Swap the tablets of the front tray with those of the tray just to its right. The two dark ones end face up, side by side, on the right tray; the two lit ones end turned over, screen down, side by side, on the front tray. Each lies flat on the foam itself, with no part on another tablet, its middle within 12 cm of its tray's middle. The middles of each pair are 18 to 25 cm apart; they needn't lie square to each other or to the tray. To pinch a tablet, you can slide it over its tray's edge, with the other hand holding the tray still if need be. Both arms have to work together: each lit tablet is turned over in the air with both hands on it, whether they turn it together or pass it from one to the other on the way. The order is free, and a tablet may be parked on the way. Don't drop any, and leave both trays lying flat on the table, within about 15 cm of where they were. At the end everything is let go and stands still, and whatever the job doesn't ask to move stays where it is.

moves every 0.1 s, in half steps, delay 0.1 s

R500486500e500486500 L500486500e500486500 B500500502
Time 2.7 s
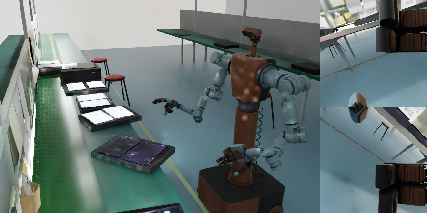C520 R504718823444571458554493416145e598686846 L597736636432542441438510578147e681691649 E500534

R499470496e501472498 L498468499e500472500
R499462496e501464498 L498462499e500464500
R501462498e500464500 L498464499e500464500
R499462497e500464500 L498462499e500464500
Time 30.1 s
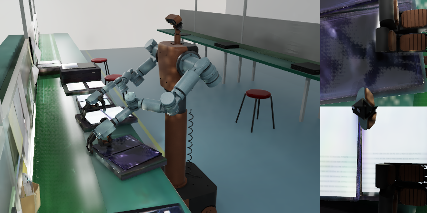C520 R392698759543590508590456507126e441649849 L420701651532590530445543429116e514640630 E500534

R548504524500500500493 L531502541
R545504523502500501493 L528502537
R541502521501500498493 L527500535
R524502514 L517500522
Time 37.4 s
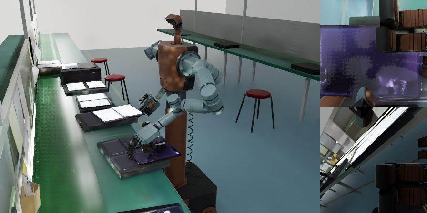C520 R459706804445501416521403486113e521657865 L479697624533590528440544433116e565624593 E500534

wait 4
L496498499
L493496497
L484480491
L475464486
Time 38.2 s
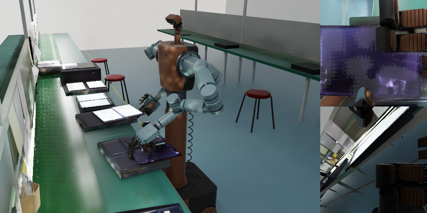C520 R459706804445501416521403486113e521657865 L479696623535589529441545433114e565622593 E500534

L490446492510488508500
L512434498517476516500
L546450503530460527500
L569466510541446538500
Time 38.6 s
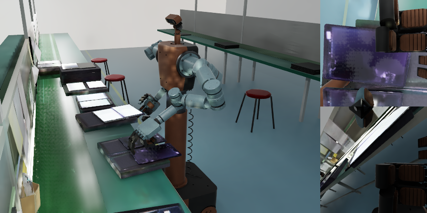C520 R459706804445501416521403486113e521657865 L480683622514587548448547429112e566617591 E500534

L585480513542444536500
L583470514546440542500
L589468514548436547500e367528509
L591466515547434549500e358584535
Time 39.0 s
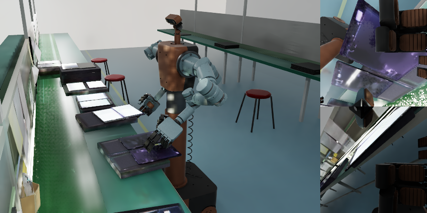C520 R459706804446501416521403486113e521657865 L498680625467565569466560428112e563618593 E500534

L599480512545434553500e441636556
L603502512542438550500e538646565
L614528507539442542500
L614532496534440544500
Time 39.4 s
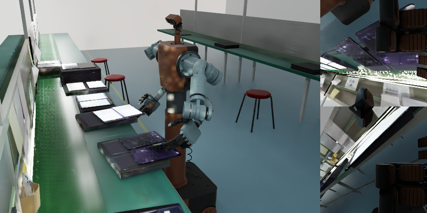C520 R459706804445501416521403486113e521657865 L518678625418518554473571435112e560640603 E500534

L614534496532440543500
L610532494533440546500e617540564
L608534494532440543500e614522561
L606532493531442540500
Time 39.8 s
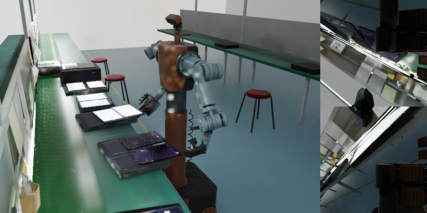C520 R459706804446501416521403486114e521657865 L542684623404474509474577442112e579652616 E500534

L550542514526464526500
L500552532522486511500
L455554547518504503500e502520533
L425560558513516495500e489524532
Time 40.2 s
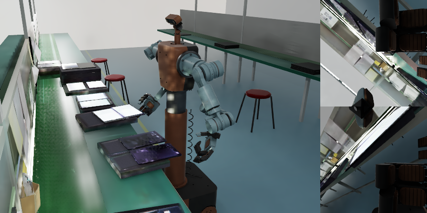C520 R459706804446501416521403486114e521657865 L545694629407464490473584453112e586656625 E500534

L424556553512516496500
L428552549512514496500
L454532529505510498500
L478512512502504501500
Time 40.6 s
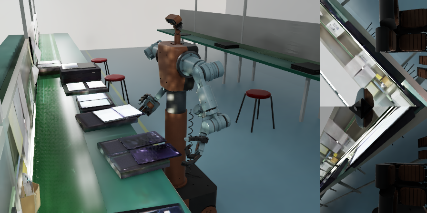C520 R459706804446501416521403486114e520657865 L531705640406467497471588462112e583660630 E500534

L491504505
hold
hold
hold
R497500497500500500460 L496500498500500500460
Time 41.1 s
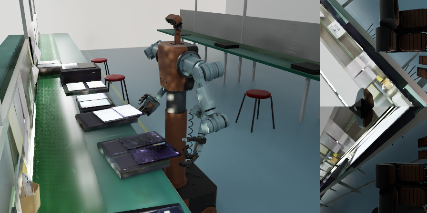C520 R459706804446501416521403486114e520658865 L530705640405467497471588462112e581660630 E500534

R493500495500500500460 L491500496500500500460
R473500482500500500462 L469500485500500500469
R455500473500500500467 L449500477500500500474
R448498468 L437498470500500500495
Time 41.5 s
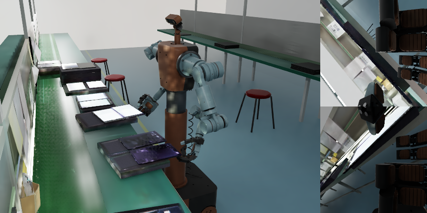C520 R454707800446501416521403486031e518660862 L524706637405468497471588463038e578660629 E500534

R448498468 L431496468
R465498479 L433496468
R484498491 L440498473
R494500498 L462498482
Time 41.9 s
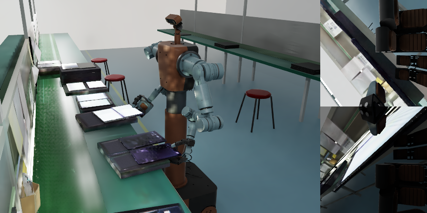C520 R446707796446500416521403486033e514663856 L510706632405468497471588463040e572660625 E500534

L482498491
L493500497
L498498499
hold
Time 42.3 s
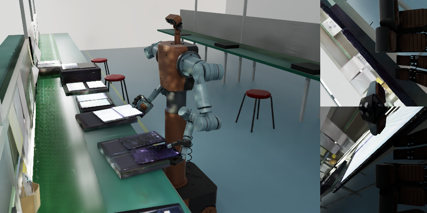C520 R446707796446500416521403486033e514663856 L508705630405468497471588463040e569659624 E500534

hold
R500500500500500500465 L500500500500500500460
R500500500500500500465 L500500500500500500460
L501500498499500502493
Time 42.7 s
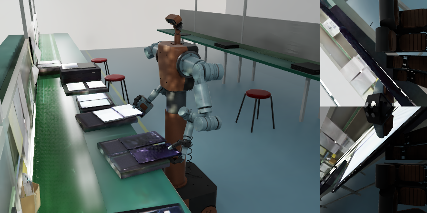C520 R446707796447501415521403486006e514663856 L508706631405469498472589463009e569659624 E500534

L500500500500500500495
L500500500500500500495
L500500500499500502495
R500496500 L502498501
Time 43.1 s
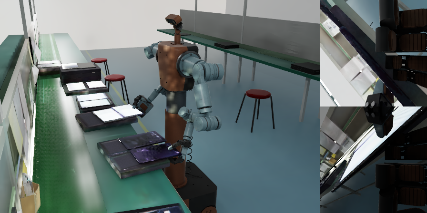C520 R446707796447501415521403486006e514663856 L508705630405468498471588463009e570659624 E500534

R502494501 L502496501
R507478503 L510482497
R512460503498500499498 L519468495
R509452478487496495498 L522472462500498500495
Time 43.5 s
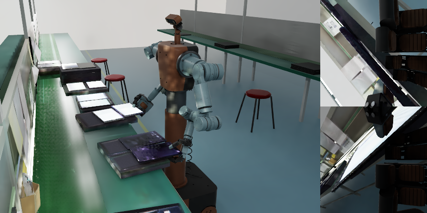C520 R447702797446501416521403485006e515663856 L510702630405468498471588463009e571657621 E500534

R504450454478492491498 L521482427
R496450425468488489498 L522490399500496500495
R490456403461484484498 L521496385498494499495
R487458393457484483498 L521494379
